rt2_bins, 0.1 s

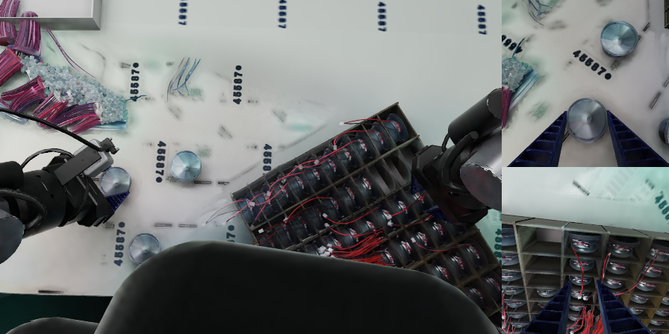R 290 -255 90, 0 0 -100, -71 -70 0, 35. L 258 250 25, 41 -40 -82, -71 -71 0, 54. Camera 142 -1 895, 20 3 -98, 15 -99 0

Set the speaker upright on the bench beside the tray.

0 129 128 124 128 128 132 221 128 128 128 128 128 128 78
